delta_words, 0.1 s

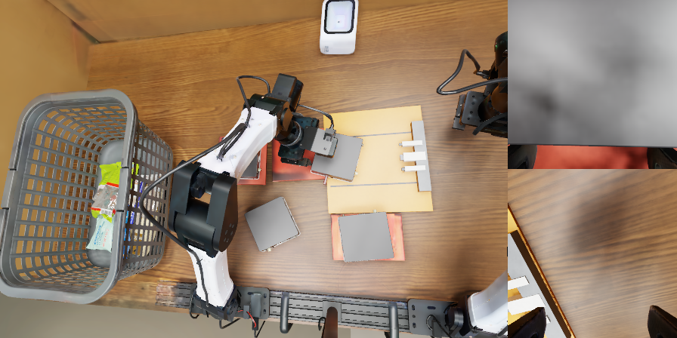R 285 746 231, 0 100 0, 95 0 -30, 64. L -58 832 232, 36 93 -10, -29 1 -96, 68. Camera 858, -24 95 22, 97 24 0

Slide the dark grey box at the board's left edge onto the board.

R right 0 close 1 L right 24 up 4 near 6 tipnear 1 tipright 2 close 1
